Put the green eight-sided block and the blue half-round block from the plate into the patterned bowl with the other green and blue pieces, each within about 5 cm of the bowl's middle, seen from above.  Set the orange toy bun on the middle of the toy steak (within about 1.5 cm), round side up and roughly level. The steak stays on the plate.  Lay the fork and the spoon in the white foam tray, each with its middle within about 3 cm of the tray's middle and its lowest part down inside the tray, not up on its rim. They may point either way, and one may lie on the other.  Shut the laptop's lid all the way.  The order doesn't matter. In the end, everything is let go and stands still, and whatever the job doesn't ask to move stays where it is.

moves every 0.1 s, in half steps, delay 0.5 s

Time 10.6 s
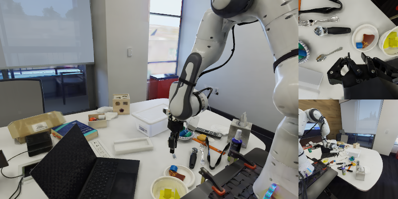C520 R534644439501600497466497406050e568480407

R495504510505502502500
R495494509506502504500
R496492506505502502500
R499492503505502502500
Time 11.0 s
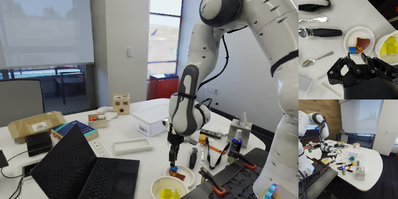C520 R535654432501600497467498406050e561486407

R501494502
R502494499
R503496497
R504496494
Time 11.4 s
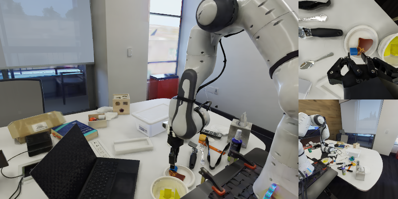C520 R535656434501600498467498406050e560488409

R504496494
R503496497
R502496499
R500496500
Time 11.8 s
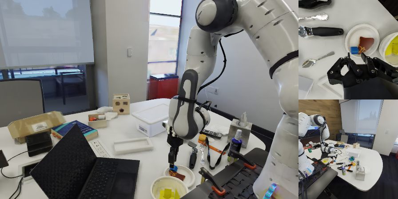C520 R534655434500600500466500406050e560488408

R500494500
R500494500
R500496500
hold
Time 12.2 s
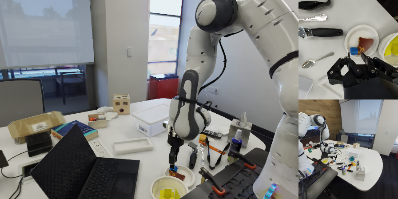C520 R535655434500600500466500406050e560488408

hold
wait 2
R501516502500504500500
R502534506500508500500
R503542503500508500500
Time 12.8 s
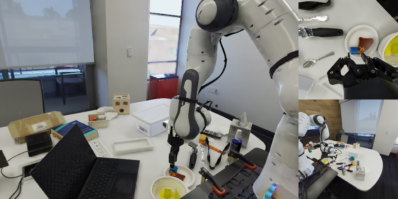C520 R535655434500600500466500406050e560488408

R503550501
R497544503
R494536507
R491528510
R490522513
R490520513
R492518512
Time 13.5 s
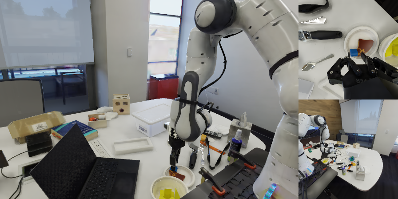C520 R536658432501600499464500407050e559490409

R493518509
R496514506
R497510503500502500460
R498504501500500500460
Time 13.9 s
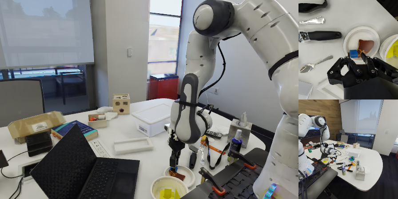C520 R536659433500600499463500407050e558492410

R500498500500500500460
R500496500500500500463
R505468496500500500471
R508440493500500500471
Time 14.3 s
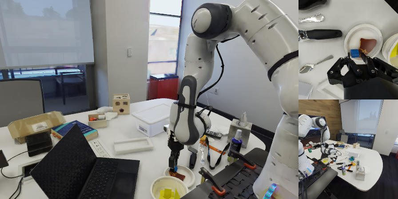C520 R535661434500600500463500407047e557493410

R517402517500498500471
R532372537
R553376576497488497490
R571392603495480498490
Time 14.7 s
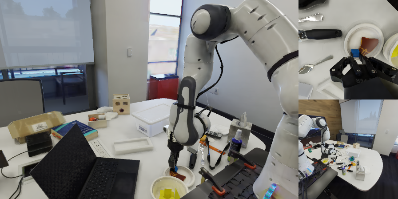C520 R535661434500600500462500407029e558493410

R581420623495472498490
R581446636495470498490
R575464640495468498490
R566474641495468498490
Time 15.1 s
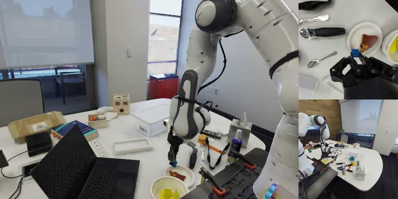C520 R535651441499600502462502408029e564486409

R559478644495466498490
R558484647495466498490
R557488650496466500490
R560490653496468500490
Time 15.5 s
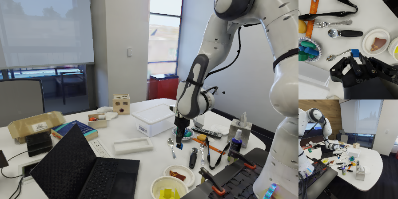C520 R547641461499600502471502404029e579480412

R561496654496468500490
R562502656496468500490
R558530647496472500490
R552558637496478500490
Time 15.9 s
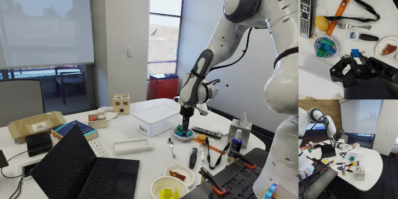C520 R556637483500600502484502401029e589483418

R535584594496484500490
R520600557497490499490
R509588529497492499490
R509568518497492497490
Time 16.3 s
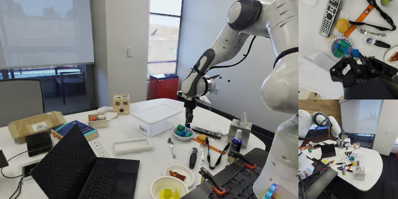C520 R565636505500600501497501400029e596492425

R509540518499492498490
R510520520501494497490
R510506515501494497490
R509502512501494497490
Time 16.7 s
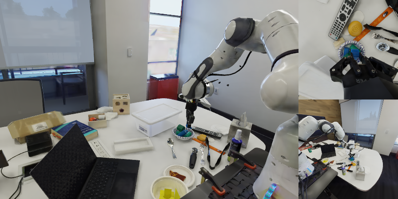C520 R569648515499600500500500400029e598505431

R509502507501494497490
R509502507501494497490
R509502507501494497490
R509502507501494497490
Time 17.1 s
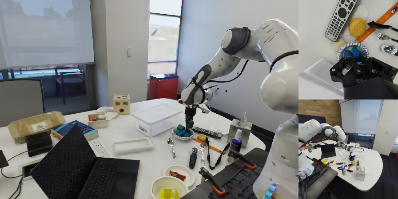C520 R568654516499600499501499400029e598511433

R509500505499494498490
R508500503
R507500502
R506498498
R505498496
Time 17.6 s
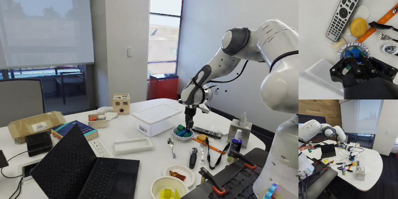C520 R569654517499600500502500400029e598511433

R502496495
R499496496
R497496499
R497496499
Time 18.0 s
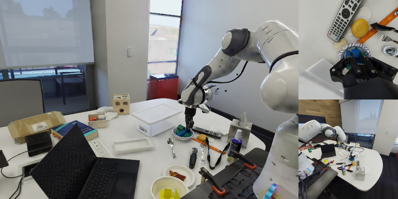C520 R569654518500600500504500400029e598512434

hold
hold
hold
hold
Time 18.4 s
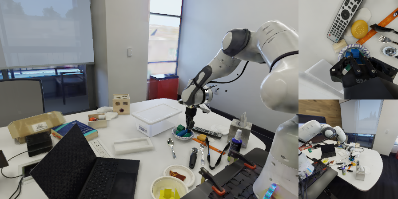C520 R570654517500600499504499400029e598512434

R502498499500500500514
R502498499500500500510
R502466493500500500510
R502434488
R518408486499496498500
R537390479499490498500
